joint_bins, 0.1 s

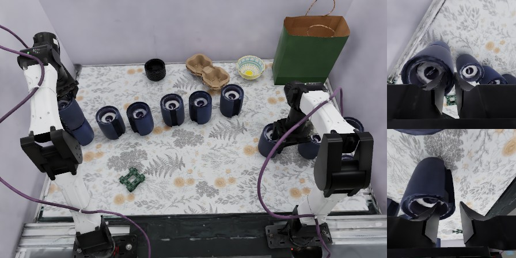R joints -2 96 75 -72 1 88, 284 -282 107, -6 -3 -100, -100 0 6, 35. L joints 11 124 138 -79 -10 -22, 451 410 225, 39 24 -89, 58 -81 3, 17. Camera -178 11 952, 54 -1 -84, -6 -100 -3

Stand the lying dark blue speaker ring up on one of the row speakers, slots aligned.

128 128 128 128 128 128 97 128 128 127 129 128 128 0
